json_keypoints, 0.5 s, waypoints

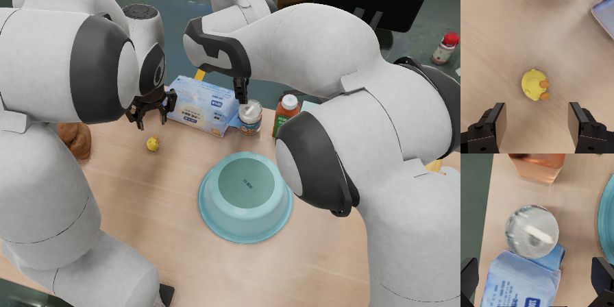R 544 125 174, 0 -12 -99, -99 -16 2, 85. L 427 342 106, -11 6 -99, 62 -77 -12, 48. Camera -109 -14 968, 49 13 -86, 26 -97 0
{"right": {"points": [544.2, 139.7, 292.9, 596.0, 133.1, 172.8, 492.4, 116.5, 174.8]}, "left": {"points": [440.9, 335.0, 225.1, 448.5, 315.8, 102.1, 406.1, 368.4, 110.1]}}

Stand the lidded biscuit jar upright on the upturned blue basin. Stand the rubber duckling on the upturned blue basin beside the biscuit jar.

{"right": {"points": [549.0, 123.9, 207.0, 601.8, 117.7, 87.3, 497.5, 105.3, 88.1]}, "left": {"points": [433.5, 344.3, 143.0, 441.2, 325.9, 19.9, 396.7, 376.8, 28.3]}}
